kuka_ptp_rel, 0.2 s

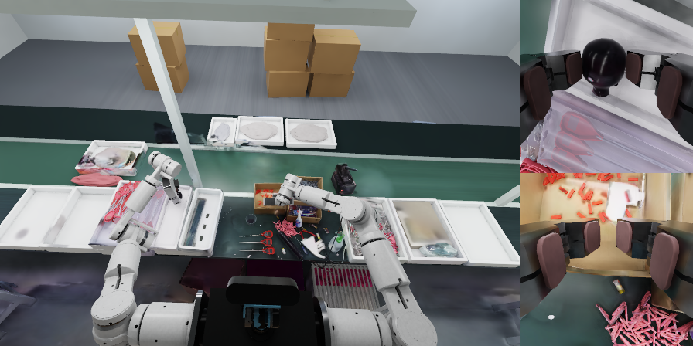R joints -1 100 133 45 -86 40 62, 718 -81 59, 50 2 -87, 4 -100 0, 25. L joints -147 -69 130 -72 -38 102 41, 697 509 131, 20 8 -98, -92 -33 -21, 56. Camera -80 15 1358, 62 0 -78, 3 -100 2

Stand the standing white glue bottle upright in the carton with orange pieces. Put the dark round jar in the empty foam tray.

R: GRIP(24.5)
L: PTP_REL {A1 0.06, A2 0.02, A3 -0.01, A4 -0.04, A5 0.00, A6 0.00, A7 0.00}
L: GRIP(54.8)
